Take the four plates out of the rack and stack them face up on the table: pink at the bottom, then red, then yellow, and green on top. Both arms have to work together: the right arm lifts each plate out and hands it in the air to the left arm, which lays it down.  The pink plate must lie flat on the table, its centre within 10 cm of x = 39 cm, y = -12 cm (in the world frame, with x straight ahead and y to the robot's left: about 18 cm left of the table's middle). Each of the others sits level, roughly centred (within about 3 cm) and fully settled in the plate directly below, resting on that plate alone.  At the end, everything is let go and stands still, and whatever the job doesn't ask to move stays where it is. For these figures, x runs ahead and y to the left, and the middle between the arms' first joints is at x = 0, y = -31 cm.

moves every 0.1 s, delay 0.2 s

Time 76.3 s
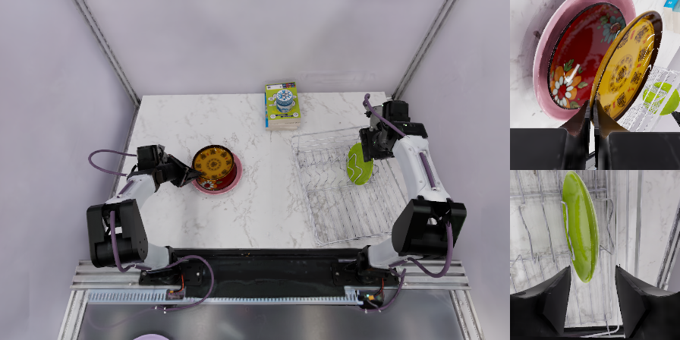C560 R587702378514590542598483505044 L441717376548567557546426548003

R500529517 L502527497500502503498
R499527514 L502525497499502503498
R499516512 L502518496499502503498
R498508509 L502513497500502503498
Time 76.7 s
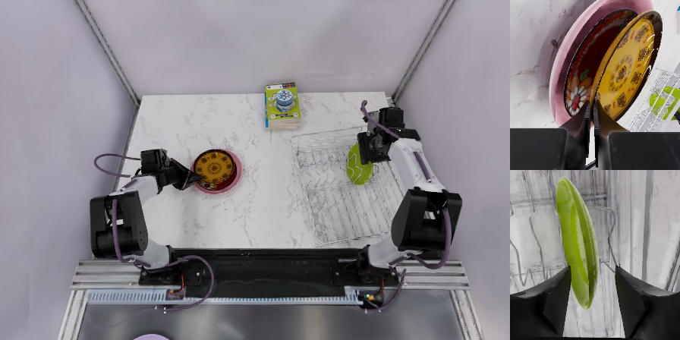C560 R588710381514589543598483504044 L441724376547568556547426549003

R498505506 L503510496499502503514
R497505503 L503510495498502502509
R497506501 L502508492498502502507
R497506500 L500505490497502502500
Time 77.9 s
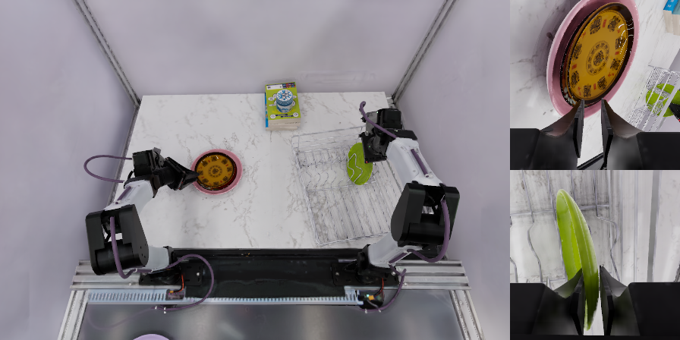C560 R588713384513589544599484504011 L439715373547563561546423544025

R501496499 L525473485496501482522
R501494499 L525472486497501481516
R501490499 L528468487498501479500
R502485500 L531467487498502478500
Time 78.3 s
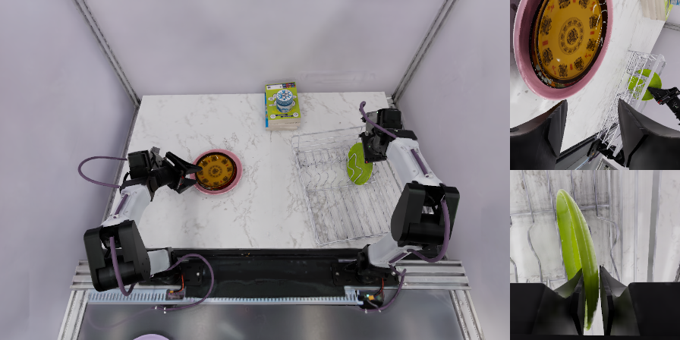C560 R588713384513589544599484504011 L442706370555555562537417541055

R504484500 L530471488498502479500
R504480500 L528473489498502480500
R505477500 L525477490498501482500
R505476501 L522480492498501483500
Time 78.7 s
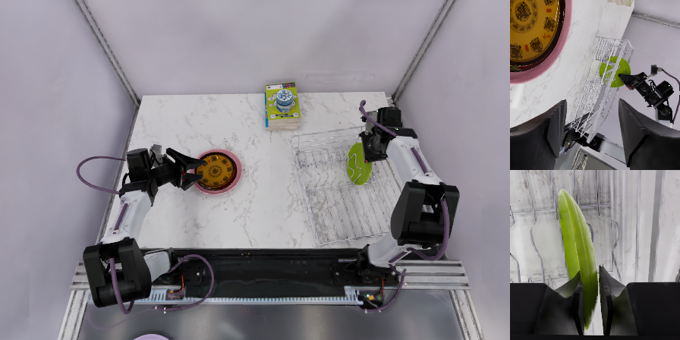C560 R587712384512590543599485505010 L448694368564542564522410538056

R505476502 L520484493498501485500
R504478503503500499491 L514490494497501489500
R504479504503500499491 L512494495497501491500
R504479505504500499491 L511496495497501492500
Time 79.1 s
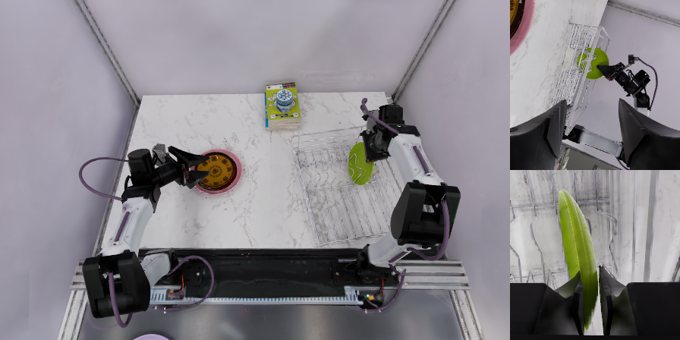C560 R588710383512591541599485505010 L453686367570531565509407536056

R504478505504500499491 L511498495497501493500
R504479505504500499491 L511499495497502494500
R503479505504500499491 L510499495497502494500
R503479505504500499491 L509500495498501495500
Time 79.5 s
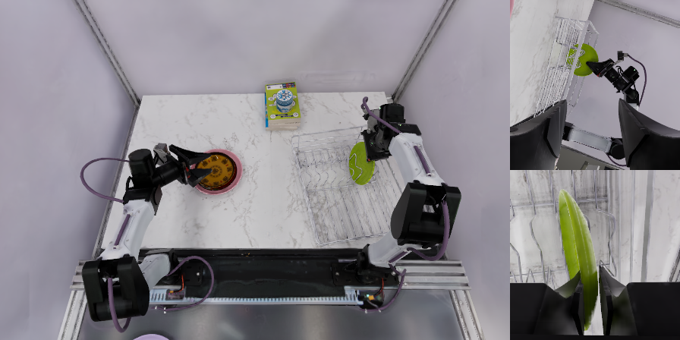C560 R588709383512591540599485505010 L455682367571526565502406535056

R503479505504500499491 L509500495498501495500
R503479506504500499491 L508503495498501496500
R503480506505500499491 L506505497497501497500
R503482506504500499491 L504509497496501498500
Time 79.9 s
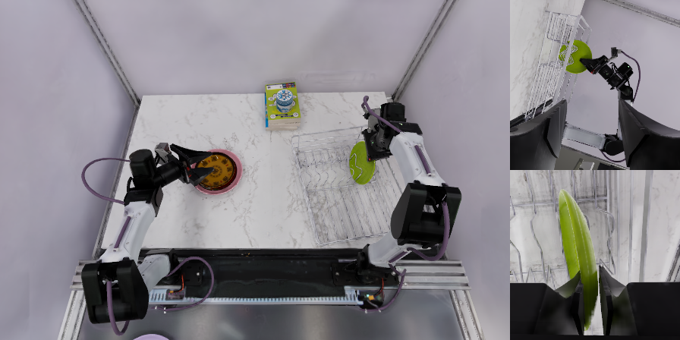C560 R588708383512591540599485505010 L457679366573522565498406534056

R503483505504500499491 L504510497496501499500
R503483505504500499491 L504511497496501500500
R503483505504501499491 L504511497496501500500
R503484505504501499491 L503510497497501500500
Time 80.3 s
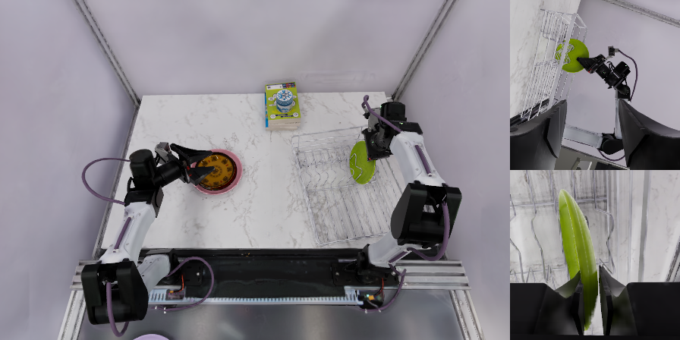C560 R588708383512591540599485505010 L457678366573521565497406534056

R502489503503501499492 L501508499
R501493500 L500505500
R501496499 L500502501
R501496499
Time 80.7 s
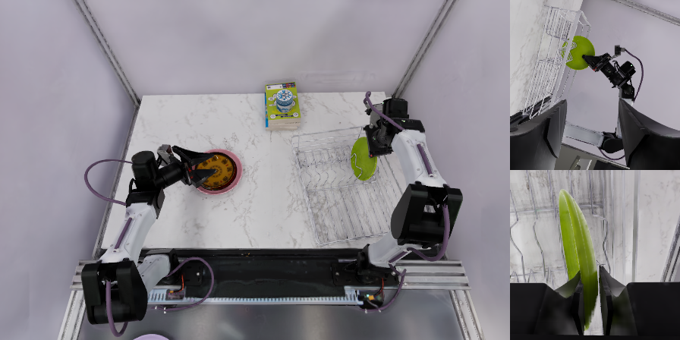C560 R589705384512590543599484505010 L458680365574522564497407536056

R501496500
R501496500
R501496500
R500497500
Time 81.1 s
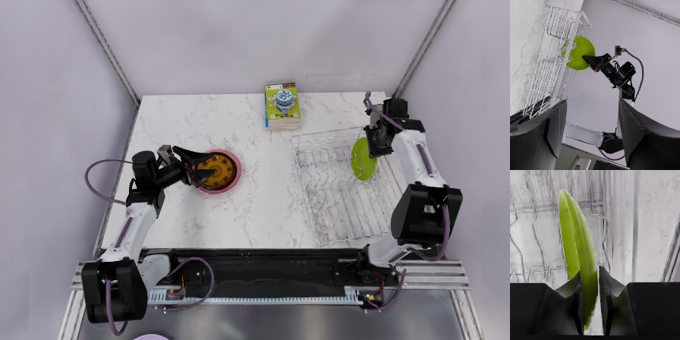C560 R589705384513590542599484505010 L458681365574523564497407537056

hold
hold
hold
hold
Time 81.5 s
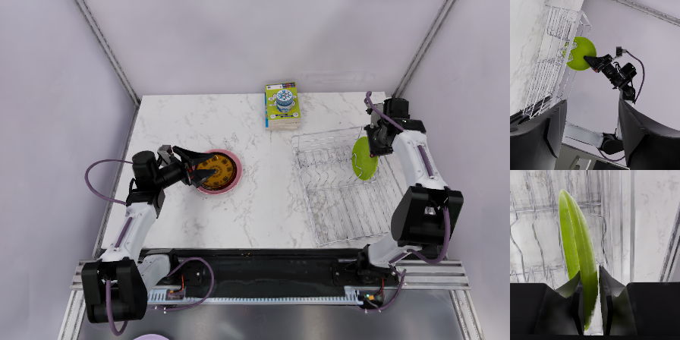C560 R589703384513589543598483504010 L458681365574523564497407537056

R501494501
R501487501
R503475501
R505468500
R507463498
R507463496496499501492
R505472495494498502492
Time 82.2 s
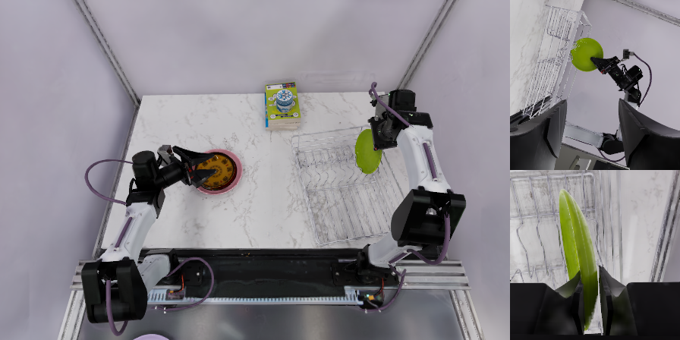C560 R590693386514587547598482503010 L458681365574523564497407537056

R503483494492498502492
R500501493490497503492
R498510493491497503492
R484512495492497506491
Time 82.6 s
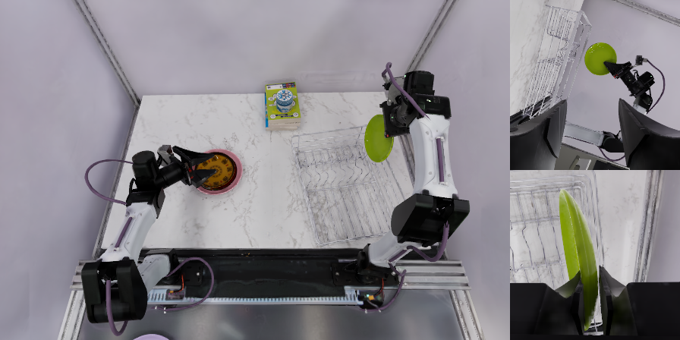C560 R593678386516585550598481500010 L458681365574523564497407537056

R471508498493497508491
R458503500494497511492
R448500502495497514492
R446501501495498515491
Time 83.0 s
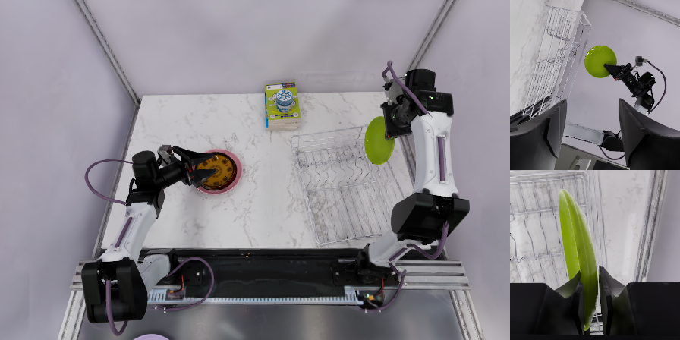C560 R591677384514588546599483502010 L458681365574523564497407537056

R447502499494499515492
R446503499493500515492
R446503500493500516492
R444502500493500516492
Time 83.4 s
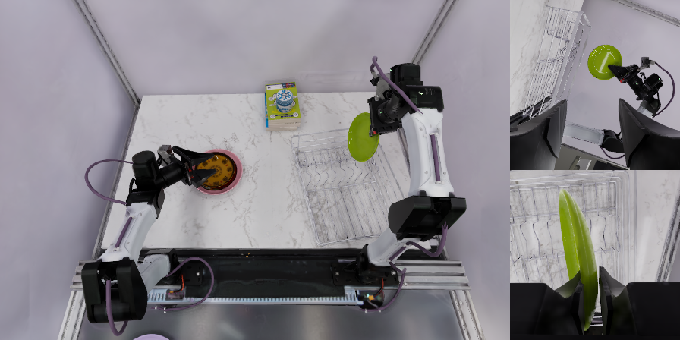C560 R578673384504588547600493504010 L458681365574523564497407537056

R445502499493500516492
R445501499493500515492
R443503499493499516492
R443506499493499516492
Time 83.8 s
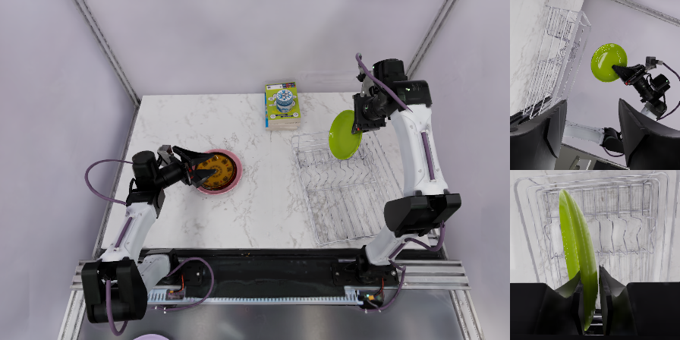C560 R564670384494589545600505504010 L458681365574523564497407537056

R443508499492499515492
R442510500493499515492
R441511502494500515492
R441512503495500516492
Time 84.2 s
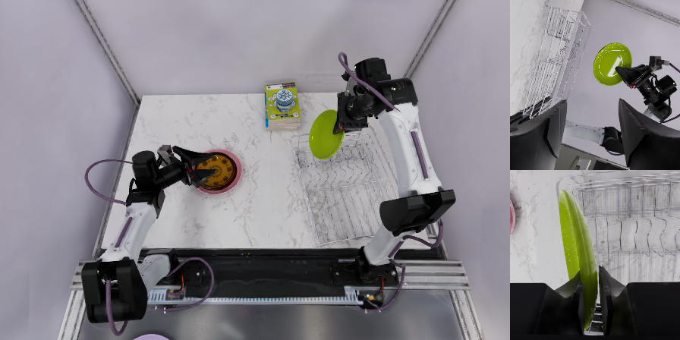C560 R550669383483589543599516505010 L458681365574523564497407537056

R440515504495500516492
R440519504494499516492
R439520504494499516492
R453517505495499512492
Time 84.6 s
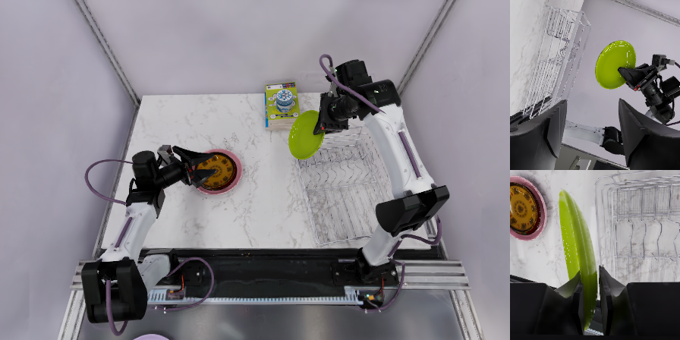C560 R535669382473587542596528505010 L458681365574523564497407537056

R452518505495499512492
R450519505495499512492
R443522503495499514492
R452521503495498511492
